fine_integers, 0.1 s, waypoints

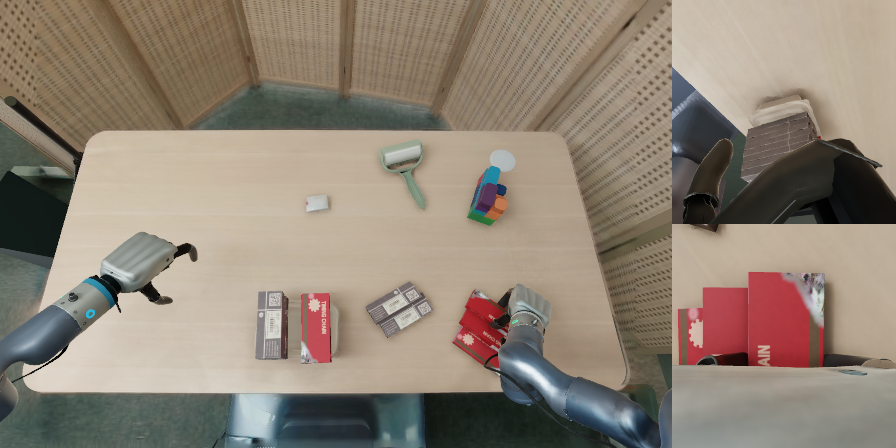R 337 -397 22, -2 44 -90, 77 -57 -30, 52, tips -19 92 121, -37 134 138, -41 83 88, -49 72 69, -62 80 53. L 370 276 211, -19 -43 -88, 92 -39 0, 76, tips 17 77 131, 31 139 140, 31 77 82, 45 70 68, 61 81 61. Camera 223 -27 897, 36 1 -93, 2 -100 0
33651,-39728,2219,-24470,-11559,-2400,5185,-1922,9201,12088,-3666,13413,13757,-4072,8313,8766,-4908,7241,6853,-6218,8024,5290,36993,27605,21139,23435,15553,-5909,7612,1730,7653,13112,3072,13939,14034,3088,7700,8202,4501,6950,6824,6098,8065,6055

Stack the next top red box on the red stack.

33811,-39841,4573,-24467,-11628,-2438,2869,-1951,9115,12167,-3666,13415,13757,-4071,8312,8764,-4905,7241,6847,-6216,8025,5285,36994,27618,21134,23411,15604,-5888,8183,1714,7775,13032,3077,13901,14035,3087,7700,8199,4500,6951,6823,6098,8065,6054
